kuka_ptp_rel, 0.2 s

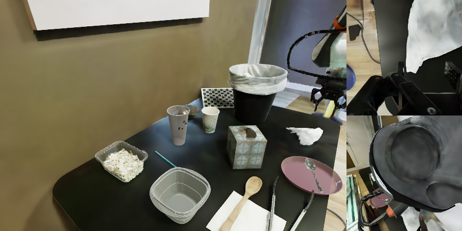R joints -39 21 -17 -133 13 153 20, 277 -437 130, 0 1 -100, 100 3 0, 62. Camera 209 607 552, 63 -63 -47, -72 -70 -3

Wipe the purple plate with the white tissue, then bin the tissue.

PTP_REL {A1 -2.22, A2 4.40, A3 1.63, A4 2.26, A5 2.09, A6 1.91, A7 -2.30}
GRIP(49.6)
